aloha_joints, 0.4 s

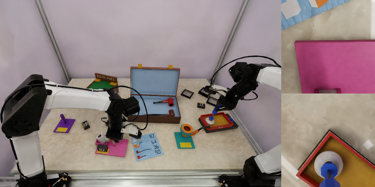R joints -1 85 70 -63 -12 -50, 295 -361 150, 20 22 -96, 77 -64 1, 21. L joints -56 108 75 -59 -1 41, 186 127 57, 0 5 -100, -99 13 0, 23. Camera -172 28 638, 76 -1 -65, -1 -100 1
[-0.980, 1.883, 1.302, -1.035, -0.021, 0.709, 0.25, -0.015, 1.484, 1.221, -1.108, -0.213, -0.865, 0.22]

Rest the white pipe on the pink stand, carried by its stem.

[-0.980, 1.865, 1.305, -1.042, -0.021, 0.709, 0.25, -0.017, 1.492, 1.219, -1.112, -0.213, -0.867, 0.00]
